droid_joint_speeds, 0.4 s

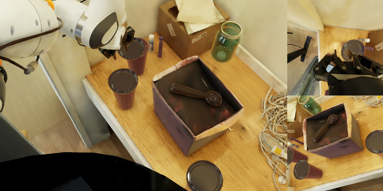R joints 20 26 21 -109 -8 142 110, 509 432 173, 6 14 -99, 91 40 11, 48. Camera 428 -200 958, 13 48 -87, 96 -27 0

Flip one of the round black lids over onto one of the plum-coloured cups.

[-0.30, -0.10, 0.25, -0.60, 0.27, 1.11, -0.43, 0.45]
